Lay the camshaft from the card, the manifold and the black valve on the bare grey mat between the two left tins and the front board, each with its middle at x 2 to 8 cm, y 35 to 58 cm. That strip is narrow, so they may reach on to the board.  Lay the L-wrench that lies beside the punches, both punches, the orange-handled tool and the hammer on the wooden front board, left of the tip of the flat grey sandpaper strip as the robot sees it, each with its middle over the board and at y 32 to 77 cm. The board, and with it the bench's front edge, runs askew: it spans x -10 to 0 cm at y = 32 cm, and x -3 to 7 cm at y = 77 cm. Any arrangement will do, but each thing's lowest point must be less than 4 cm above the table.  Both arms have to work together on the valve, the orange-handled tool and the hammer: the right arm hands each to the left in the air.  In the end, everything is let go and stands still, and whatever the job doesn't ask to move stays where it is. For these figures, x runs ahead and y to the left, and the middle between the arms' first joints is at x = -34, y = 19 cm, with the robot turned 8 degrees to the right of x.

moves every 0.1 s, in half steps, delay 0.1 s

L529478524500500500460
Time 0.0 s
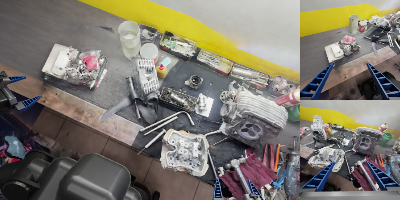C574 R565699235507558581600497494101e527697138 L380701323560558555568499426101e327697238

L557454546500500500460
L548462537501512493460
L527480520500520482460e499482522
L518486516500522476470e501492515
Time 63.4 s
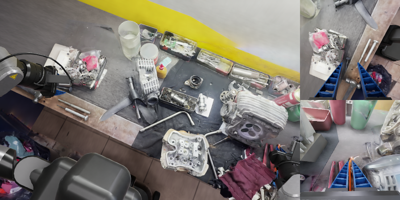C574 R638751263526578558594492468010e563678194 L403722329530595512498513401045e340662275

R500502500500500500491
R485460487500498500491
R472418473
R457410483515492508491
R439428498527486516491
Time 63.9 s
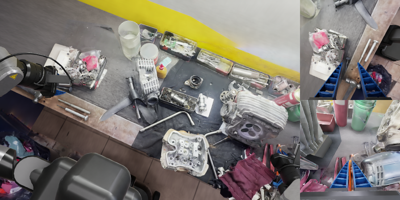C574 R633739260522576561596496471010e561673187 L403722329530595512498513401045e340662275

R427436499526488519491
R419430501526488519491
R415422507526488519491
R417422510524488518491
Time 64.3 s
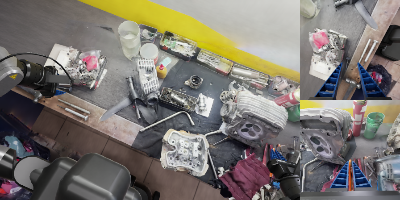C574 R616726260505565576597515481010e556668176 L403722329530595512498513401045e340662275

R415420518525488515491
R417422521525490515491
R417422526523490516491
R418422527523488516491
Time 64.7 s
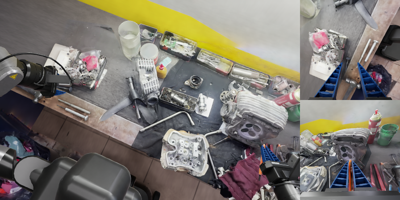C574 R599710264492551585595529491010e552666167 L403722329530595512498513401045e340662275

R419420534522488514491
R421422535519490513491
R421422539521490512491
R424422540522490514491
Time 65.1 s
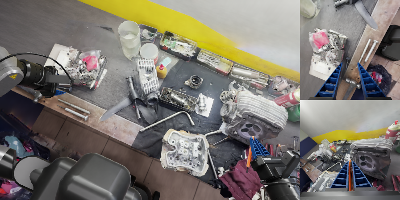C574 R583695271481537591592539504010e549665163 L403722329530595512498513401045e340662275

R424424545519490513491
R425424548519490513491
R424422551521490512491
R425424553519490513491
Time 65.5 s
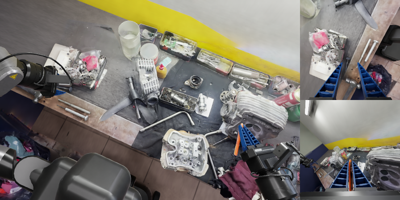C574 R568679281473521594587547515010e549665163 L403722329530595512498513401045e340662275

R424426555519490513491
R427428556519490511491
R428428558519488511491
R429426560519488511491
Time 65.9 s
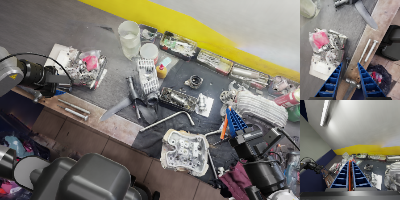C574 R554665293465505594581552527010e552666167 L403722329530595512498513401045e340662275

R428428563519490511491
R428428563519490511491
R455460536511494506491
R483486510
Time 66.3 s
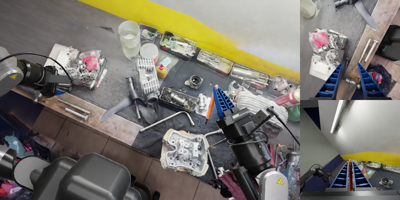C574 R541652304460492591575554538010e555666175 L403722329530595512498513401045e340662275

hold
hold
hold
L513498500498500496500e503502505
L552492502495502485500e509504520
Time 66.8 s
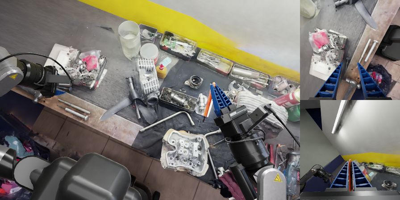C574 R541652304460492591575554538010e556666176 L404722330530595511498513401045e341663277

L606482501493504470500e520508537
L654466499489504459500e532512554
L689446489485506450500e545512567
L714424477477506442500e561510573
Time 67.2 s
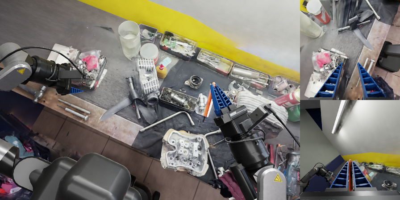C574 R541652304460492591575554538010e556666176 L434715329557582503498505400045e348664286

L727404462470504441500e578506576
L728388449463502444500e592500574
L722378436458502447500e606494565
L710376430454500453500e616488554
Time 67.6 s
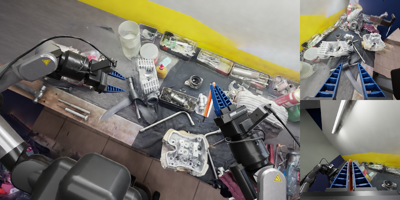C574 R541652304460492591575554538010e556666176 L482692319586549484494479402045e365665300

L695384426452498463500e622484540
L678396423452496472500e623480526
L659414425455494479500e618478511
L639436433460494486500e608480500
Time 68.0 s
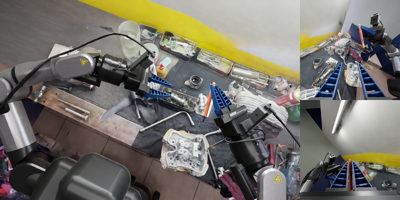C574 R541652304460492591575554538010e556666176 L520669304595520475489447416045e389662307

L616456441464492490500e595482491
L592472452471492496500e577484486
L566486462479494499500e558488486
L539492480488496499500e533494491
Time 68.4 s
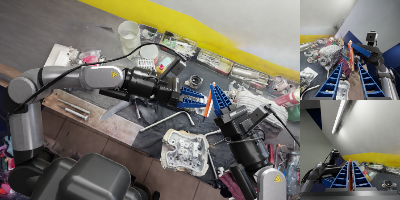C574 R541652304460492591575554538010e556666176 L540662294597510477490430429045e405659306

L514498493e514498496
hold
hold
hold
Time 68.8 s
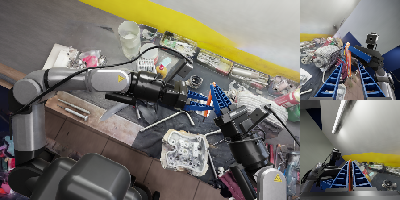C574 R541652304460492591575554538010e556666176 L541662292597510477491429430045e408658305

hold
L499502503500500500460
L499502503500500500460
L500500500500500500469
L499500498500500500488
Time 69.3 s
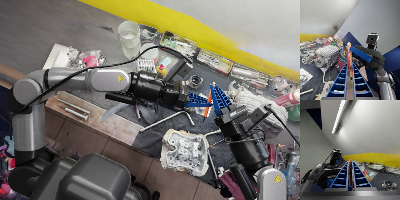C574 R541652304460492591575554538010e556666176 L541662293597510478491429430012e408658305

L499500498500500500489
L499500498500500500489
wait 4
R500500500500498500537
R500500500500498500537
R502502499500500500527
